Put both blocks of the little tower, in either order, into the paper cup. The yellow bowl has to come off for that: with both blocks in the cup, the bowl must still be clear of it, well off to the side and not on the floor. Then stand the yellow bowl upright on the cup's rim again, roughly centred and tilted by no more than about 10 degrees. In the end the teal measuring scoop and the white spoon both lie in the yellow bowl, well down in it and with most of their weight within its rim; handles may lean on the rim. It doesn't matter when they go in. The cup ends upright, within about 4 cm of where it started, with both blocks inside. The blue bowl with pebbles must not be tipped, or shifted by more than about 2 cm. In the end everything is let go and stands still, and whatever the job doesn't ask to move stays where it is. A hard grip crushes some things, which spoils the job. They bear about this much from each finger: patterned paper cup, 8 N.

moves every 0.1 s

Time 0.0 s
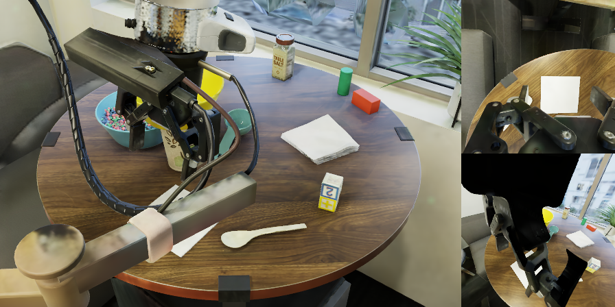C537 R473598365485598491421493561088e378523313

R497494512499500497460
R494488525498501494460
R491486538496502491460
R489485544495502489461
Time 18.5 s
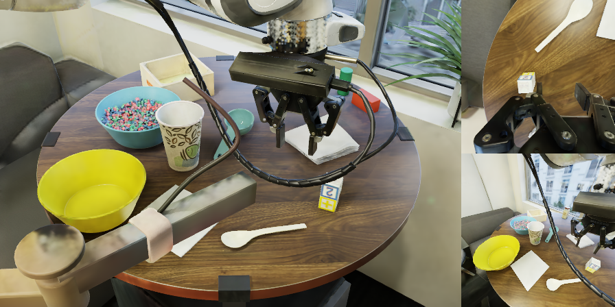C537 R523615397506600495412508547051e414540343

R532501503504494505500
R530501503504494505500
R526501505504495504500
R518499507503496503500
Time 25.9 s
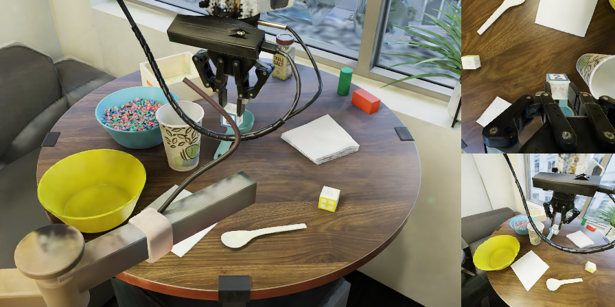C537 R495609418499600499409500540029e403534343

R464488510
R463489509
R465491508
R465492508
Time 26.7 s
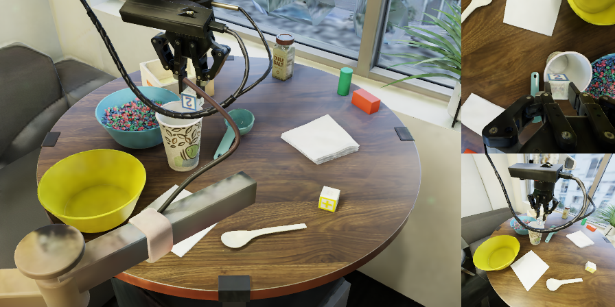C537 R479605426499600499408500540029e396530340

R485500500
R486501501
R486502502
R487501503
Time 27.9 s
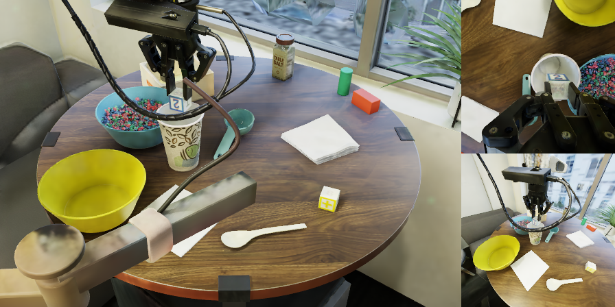C537 R473607427500600499409500541029e393529338

R497498499
R499499498
hold
R502501499
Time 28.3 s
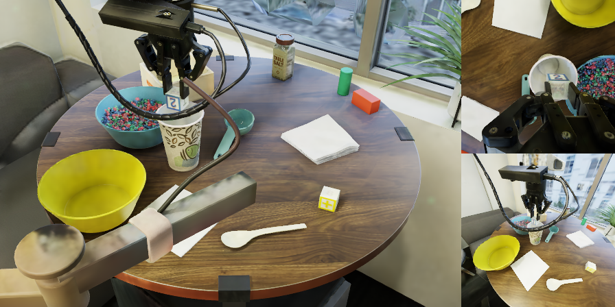C537 R472606427501600499409501541029e392528337

R502501500
hold
hold
R501500502
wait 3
R501512501
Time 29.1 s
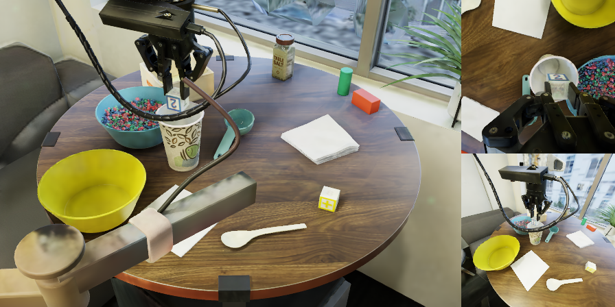C537 R472606427501600500409501541029e392528337

R501524501
R501537501
R500546500
R500544500
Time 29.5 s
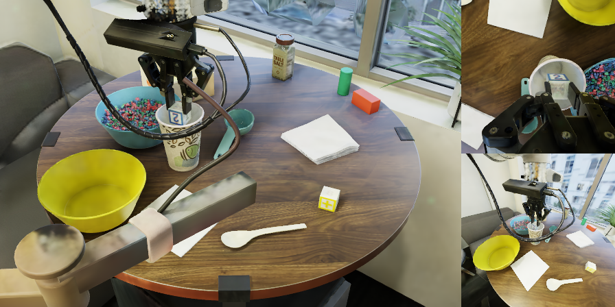C537 R473616427501600500409501541029e393529338

R499540499
R499529499
R499520499
R499511500
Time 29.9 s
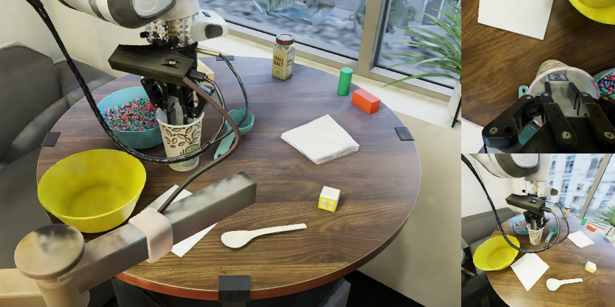C537 R472625427501600499409501541029e394530340

R500505500
R500502500
hold
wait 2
R500502500501499500514
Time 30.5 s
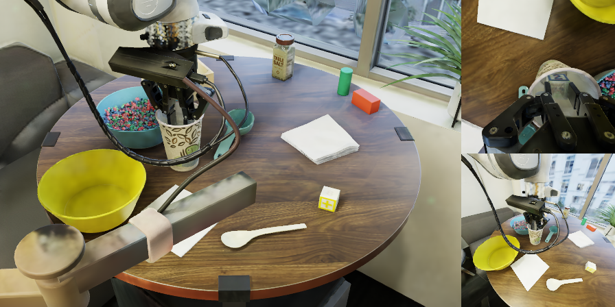C537 R473625427501600499409501542029e395530340

R499502500501499500507
R499501500500499501507
hold
hold
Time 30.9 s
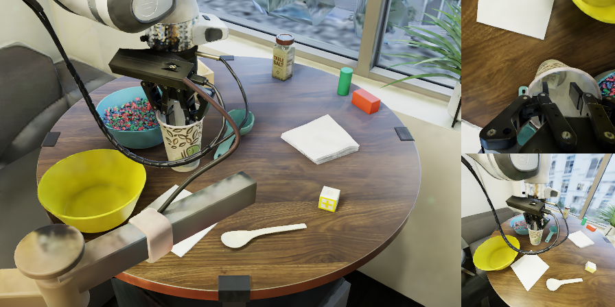C537 R473626427501600499409501541036e395530340

hold
hold
hold
hold
hold
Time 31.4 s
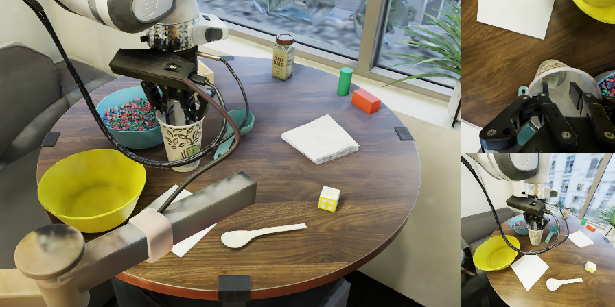C537 R473626427501600500409501541036e395530340

R499484500
R499469500
R514457494500500500515
R528450487501500500515
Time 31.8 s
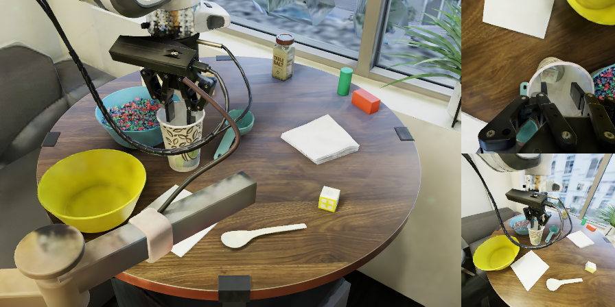C537 R474619426500600499409501540044e395530339

R539463481500500500511
R545479478
R546493479
R537501487
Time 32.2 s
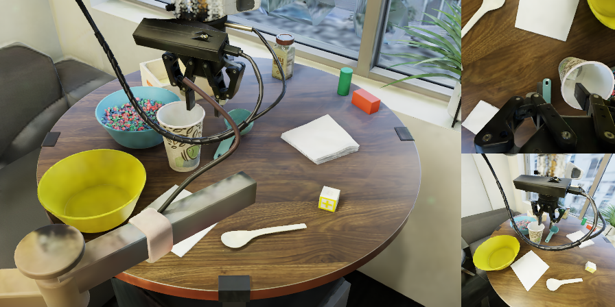C537 R486611419501600500409501540050e397530338

R538505490
R540505490
R545505487
R538504489
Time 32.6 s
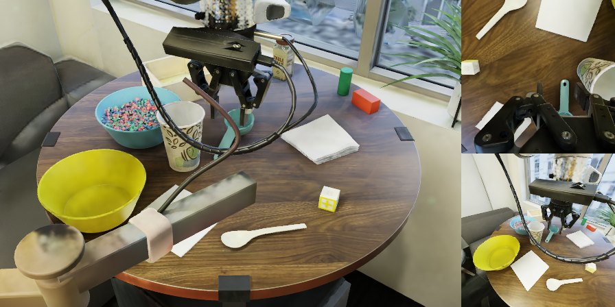C537 R497612414500600500408500540050e403533340

R540504488
R541505488
R545505486
R538505489
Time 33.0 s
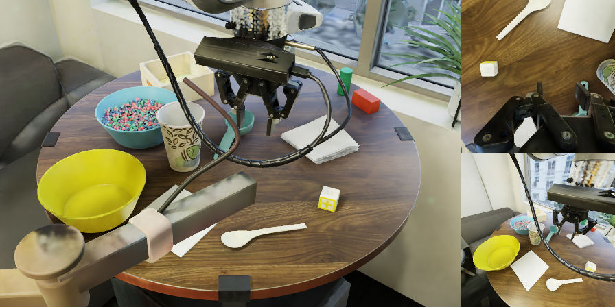C537 R508614409500600500408500540050e408536342

R540506489
R542507488
R546508487
R539507489
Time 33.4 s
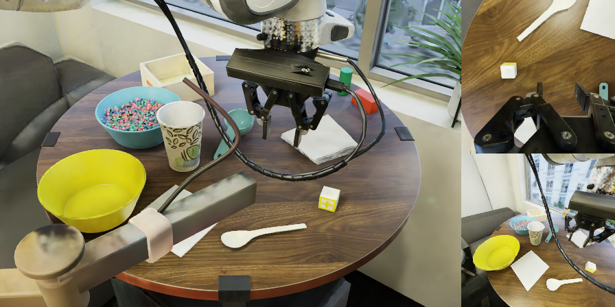C537 R518616404500600500409500540050e415541344

R540510489
R539511490
R538511491
R535510491499499499500
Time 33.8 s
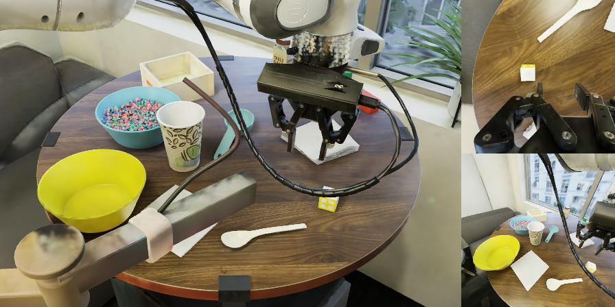C537 R528619400500600501408499540050e422547345

R529508494
R523508496
R518508498
R514508499
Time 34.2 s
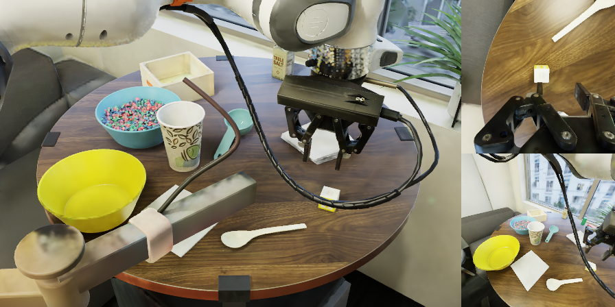C537 R534622398500600501408499539050e426551345

R512507499
R512507499
R512506499
R512506499
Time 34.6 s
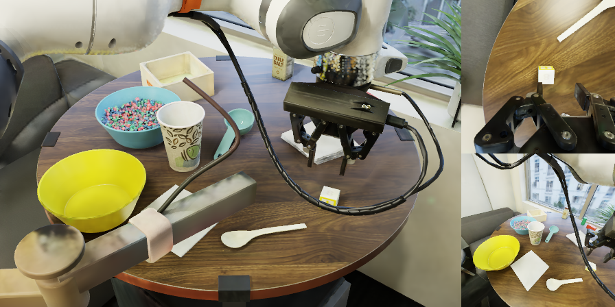C537 R536625397500600501408499539050e428553346

R510505499
R508503500
R507501500
R506500501
